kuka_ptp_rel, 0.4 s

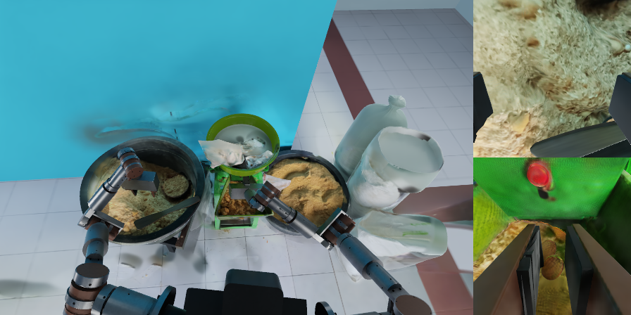R joints -35 97 45 -82 5 91 53, 543 33 624, 67 19 -72, 16 -98 -11, 14. L joints -126 -59 110 -115 -54 131 -54, 461 452 622, 0 1 -100, 2 -100 -1, 72. Camera -90 40 1741, 57 3 -82, 9 -100 3

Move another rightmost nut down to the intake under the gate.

R: PTP_REL {A1 -0.05, A2 2.09, A3 -0.31, A4 4.59, A5 -1.51, A6 -3.27, A7 0.31}
R: GRIP(8.2)
